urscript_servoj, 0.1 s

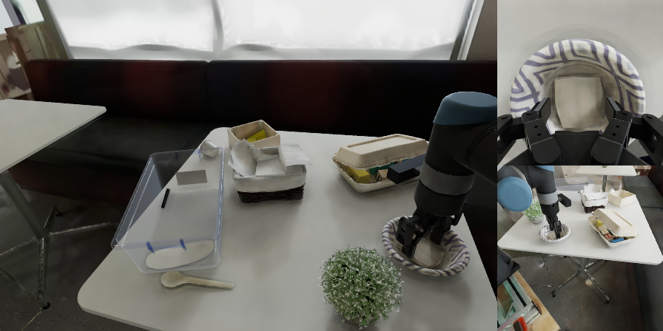R joints -214 -92 154 -152 -90 -7, 297 -40 29, 0 0 -100, -46 -89 0, 66. Camera 265 469 517, 57 -61 -55, -76 -64 -8
servoj([-3.7371, -1.6079, 2.6899, -2.6537, -1.5736, -0.1231])
rq_move(58)

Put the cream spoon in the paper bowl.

servoj([-3.7357, -1.6225, 2.6870, -2.6349, -1.5736, -0.1218])
